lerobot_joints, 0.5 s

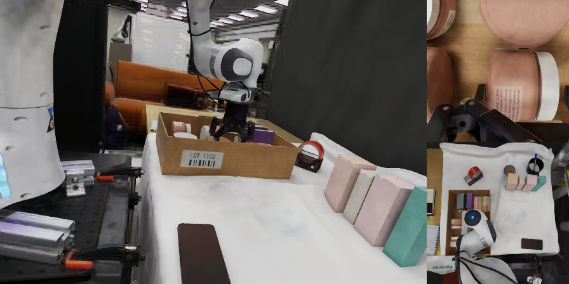R joints 36 32 -7 -122 5 153 114, 493 275 78, 0 0 -100, 100 1 0, 89. Camera 183 -450 347, 31 90 -31, 95 -27 19
{"j1.pos": 36.2, "j2.pos": 31.5, "j3.pos": -6.5, "j4.pos": -122.3, "j5.pos": 5.2, "j6.pos": 152.6, "j7.pos": 113.6, "grip.pos": 100}

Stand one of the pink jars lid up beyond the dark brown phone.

{"j1.pos": 36.2, "j2.pos": 31.0, "j3.pos": -6.5, "j4.pos": -122.9, "j5.pos": 5.2, "j6.pos": 152.7, "j7.pos": 113.6, "grip.pos": 40}
